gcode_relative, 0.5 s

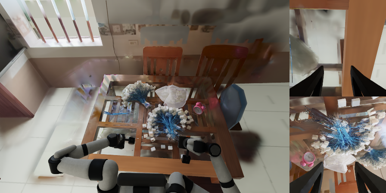R 281 -243 304, 50 5 -87, 9 99 11, 45. L 318 174 127, 1 -6 -100, -100 2 -1, 39. Camera -129 -20 1218, 65 2 -76, 3 -100 -1

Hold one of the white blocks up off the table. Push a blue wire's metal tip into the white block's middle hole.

T1 G91 G1 X18.1 Y18.1 Z-49.8 A9.0 B12.0 C-13.2 S46.1
T2 G91 G1 X27.6 Y-2.7 Z-16.2 A-7.8 B0.7 C-1.5 S19.1
